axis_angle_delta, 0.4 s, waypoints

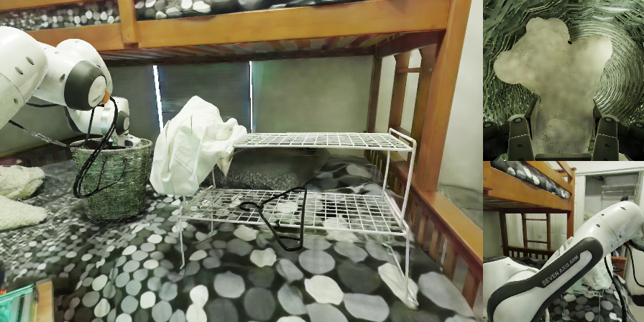R 336 656 141, -17 9 -98, 24 -96 -13, 52. Camera 213 -501 538, 51 81 -29, 84 -54 -4

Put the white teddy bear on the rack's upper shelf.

position: 0.1 -0.2 -2.1; rotation: -0.57 -0.58 0.58 0.5; gripper: 1.4
